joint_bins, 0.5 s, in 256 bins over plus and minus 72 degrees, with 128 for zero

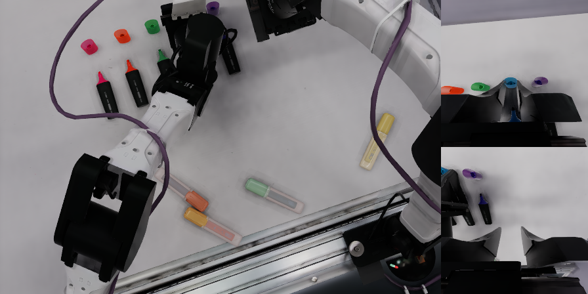R joints 14 119 100 -52 5 14, 433 -198 86, 34 0 -94, -1 -100 -1, 51. L joints -42 145 103 17 -33 -14, 542 -52 22, 93 -8 -36, -9 -100 -1, 27. Camera 174 -1 734, 13 -5 -99, -32 -95 0

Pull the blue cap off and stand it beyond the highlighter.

125 108 110 126 127 125 143 128 127 128 126 128 128 144
